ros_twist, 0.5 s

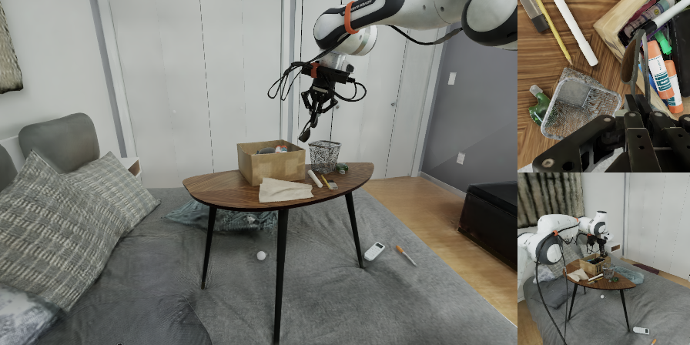R 777 -68 206, 22 13 -97, 80 54 26, 6. Camera 35 606 330, 82 -49 -30, -52 -85 -3

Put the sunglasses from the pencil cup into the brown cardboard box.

twist: {linear: {x: 0.039, y: 0.125, z: -0.040}, angular: {x: 0.62, y: 0.19, z: -0.78}}
gripper: {position: 0.000}
